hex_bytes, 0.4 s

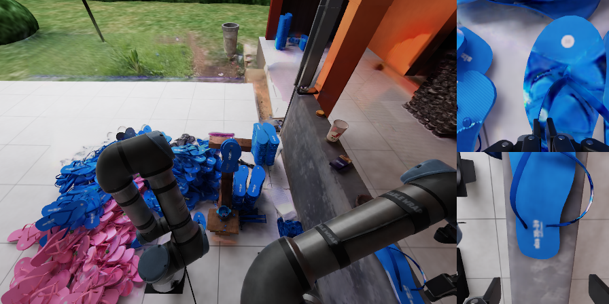R 559 566 14, 0 97 -25, 100 0 1, 88. L -296 1104 382, -12 99 -5, 98 11 -14, 10. Camera 1205, 2 76 65, 100 -2 0

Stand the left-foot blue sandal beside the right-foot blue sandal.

8008008008008008000007B081B9FA84A7B8791FFF
